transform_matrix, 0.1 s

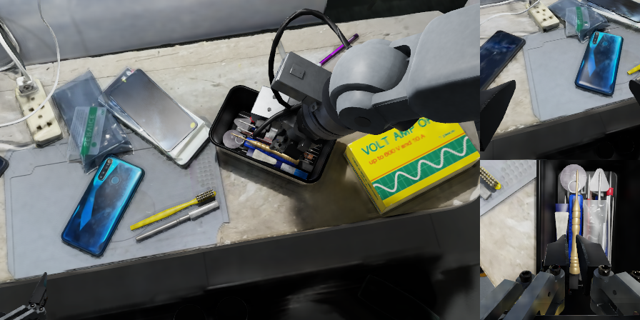R 444 -55 79, 18 29 -94, 85 -53 0, 11. L 298 340 148, 79 -20 -58, -25 -97 -1, 98. Camera 117 55 956, 33 -6 -94, -17 -99 0
right matrix: 0.503 0.846 0.178 0.444 0.795 -0.534 0.289 -0.055 0.340 -0.004 -0.940 0.079; gripper: 0.011
left matrix: 0.560 -0.250 0.790 0.298 -0.154 -0.968 -0.197 0.340 0.814 -0.011 -0.580 0.148; gripper: 0.098

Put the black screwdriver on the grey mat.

right matrix: 0.506 0.844 0.180 0.446 0.794 -0.537 0.286 -0.058 0.338 -0.001 -0.941 0.079; gripper: 0.010
